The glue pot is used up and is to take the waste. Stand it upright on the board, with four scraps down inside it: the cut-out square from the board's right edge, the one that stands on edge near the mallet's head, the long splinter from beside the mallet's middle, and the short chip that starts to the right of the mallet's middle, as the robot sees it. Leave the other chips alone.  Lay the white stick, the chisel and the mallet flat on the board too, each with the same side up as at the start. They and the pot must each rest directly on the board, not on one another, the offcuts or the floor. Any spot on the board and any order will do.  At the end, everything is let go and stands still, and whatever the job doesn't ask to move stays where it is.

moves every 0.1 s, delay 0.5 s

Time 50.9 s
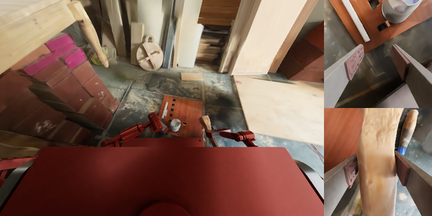C557 R607711320493590543598500518045e636624227 L497691323515598516573500432045e432623271 E500558

B495505519
B495505519
B496505520
B496506520
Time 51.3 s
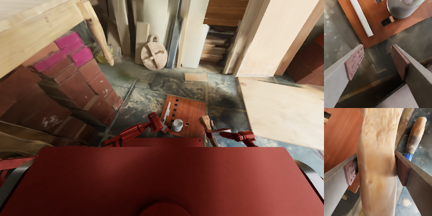C557 R607711321493590543598500518045e636624227 L497691323515598516573500432045e432623271 E500558

B496506520
B496506520
B496505520
B496505520
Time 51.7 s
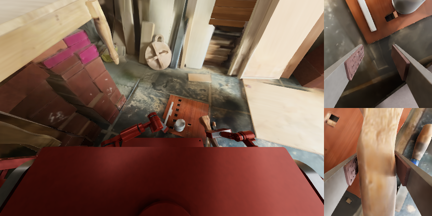C557 R606707318493590543598500518045e634620224 L495687320515598516573500432045e430619268 E500558

B495505520
B495506520
B497504514
B498503508
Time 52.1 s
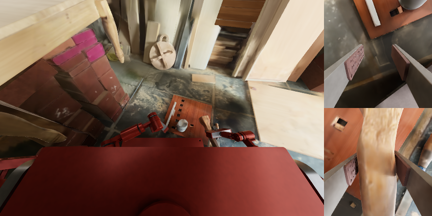C558 R605713315493590543598500518045e633626221 L494692317515598516573500432045e429625266 E500558

hold
hold
hold
hold
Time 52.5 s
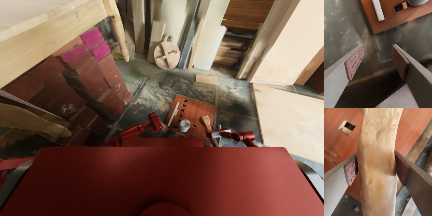C558 R607711318492590542598500519045e637624225 L496691319514598516574500433045e432623266 E500558

R499501504500501500490e498501504
R496506518500503501490e494505518
R492511535499505502490e489508536
R490511550499506502490e484508550
